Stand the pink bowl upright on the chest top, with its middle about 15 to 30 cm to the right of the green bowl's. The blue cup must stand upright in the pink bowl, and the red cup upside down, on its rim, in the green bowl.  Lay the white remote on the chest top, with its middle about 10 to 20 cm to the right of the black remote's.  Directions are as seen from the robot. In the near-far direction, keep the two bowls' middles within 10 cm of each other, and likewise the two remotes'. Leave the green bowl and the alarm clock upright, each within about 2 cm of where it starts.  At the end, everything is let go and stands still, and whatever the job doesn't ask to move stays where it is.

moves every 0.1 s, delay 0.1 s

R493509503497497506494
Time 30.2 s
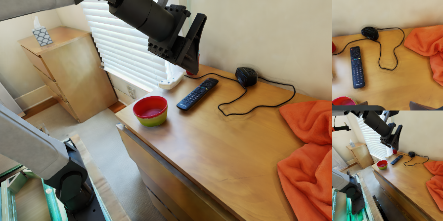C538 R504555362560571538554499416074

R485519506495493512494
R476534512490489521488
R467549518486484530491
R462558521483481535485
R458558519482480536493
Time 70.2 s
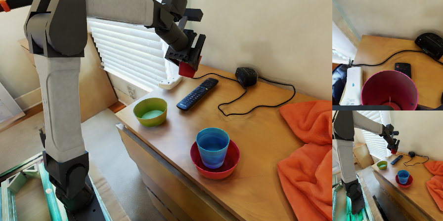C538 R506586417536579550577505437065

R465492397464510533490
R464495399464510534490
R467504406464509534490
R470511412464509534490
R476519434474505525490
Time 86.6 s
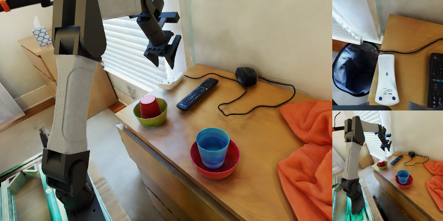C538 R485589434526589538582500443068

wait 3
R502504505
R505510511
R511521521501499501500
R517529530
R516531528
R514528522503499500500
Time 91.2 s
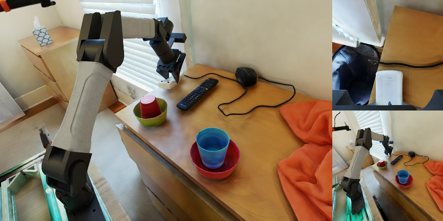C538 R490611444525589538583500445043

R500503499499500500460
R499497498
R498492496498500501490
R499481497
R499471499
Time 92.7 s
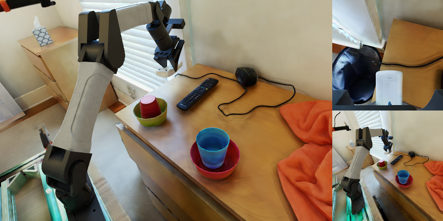C538 R490597444525589537583500445043

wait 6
R502492495501499500490
R504483491
R509474478501495499490
R516464464502493498490
R524463445503489498490
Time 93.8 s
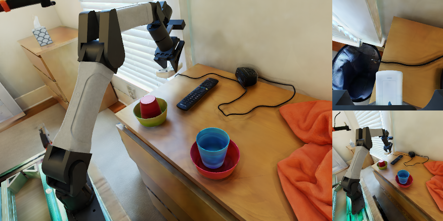C538 R490598441522591536585500447043

R532461438507486496490
R535467435508483495490
R533475435507481495490
R529482437506480495490
R525487436505479496490
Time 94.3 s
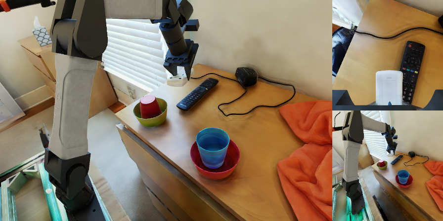C538 R501592412516592536591501458043

R525487436505479496490
R526486436505480496490
R523494451506485495490
R515505464505488495490
R505520482504492496490
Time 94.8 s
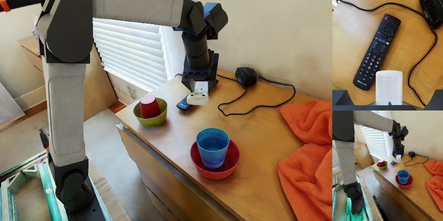C538 R514593385511591540596501471043

R501528495504493496490
R501532500505495496490
R504535500505497496490
R503531500503498497490
R502526498
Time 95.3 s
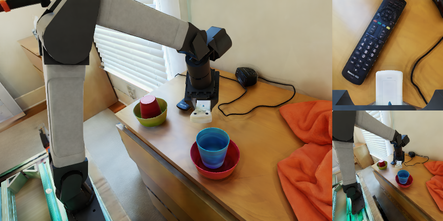C538 R513607381508590542597501478043

R502516498
R501509498502500499490
R502505499
R500504498
R499504498
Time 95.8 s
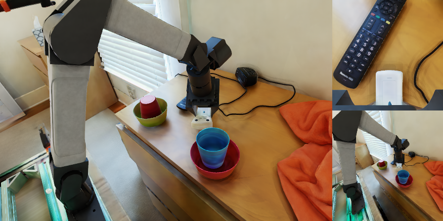C538 R513611381509590542597501478043

R499503498
R499502498501500500524
R498502497501500500524
R498502497500500500523
R498501498500500500505
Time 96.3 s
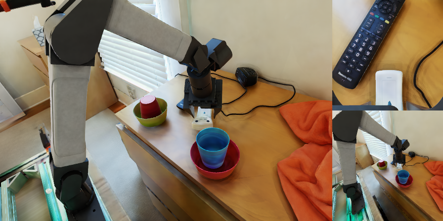C538 R513612381509590543597501477068

hold
R500498500
R500498500
R500497500
R500497500
R500497500
R500497500
R500498500
R500498500
R500498500
R500498500
R500498500
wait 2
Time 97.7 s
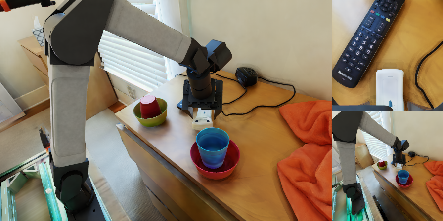C538 R513612380509590543597501478067

R497493498499500501500
R495486497498500503500
R494472497498500503505
R496459498498501503505
R495446496496507502506
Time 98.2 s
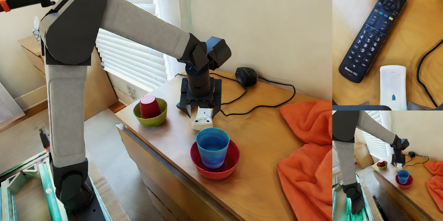C538 R511608379507591541597503478070

R491440492494512503500
R482436485490519505500
R475436480487524507500
R473441481487524507500
R473447483488523506500
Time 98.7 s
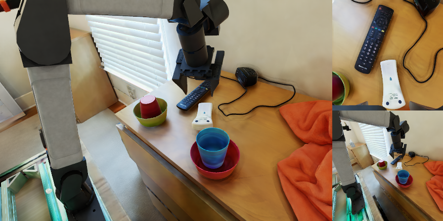C538 R510583377513593535593501462073

R479462486491518505500
R485475490493513504500
R491488494495508503500
R495495498497505502500
R497498501498503501500
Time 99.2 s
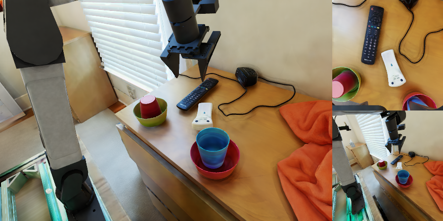C538 R505569373516595526585500448073

R499499503
R500498503
R500498504
R500498504
R500499504
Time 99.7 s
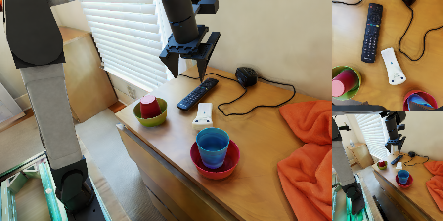C538 R505569373516595525585500447073

R501501502
R501503501
R501503500
R501503500
R501504500
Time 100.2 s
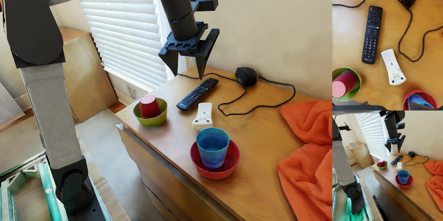C538 R505568373517595525584499446073

R500504500
R500504500
R500502500
hold
hold
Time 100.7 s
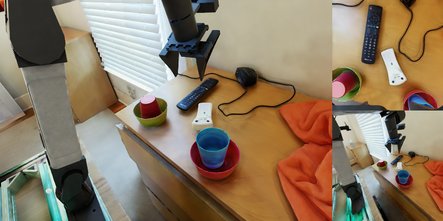C538 R505569373516596525584500446073

hold
hold
hold
hold
hold
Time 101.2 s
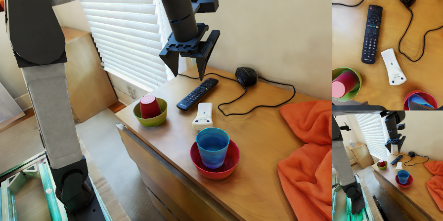C538 R505569373516596525584500446073

hold
hold
hold
hold
hold
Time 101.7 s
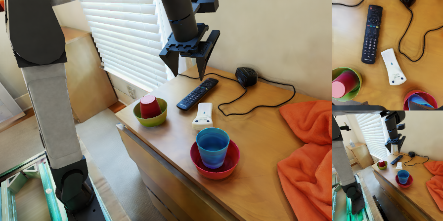C538 R505569373516596525584500446073

done
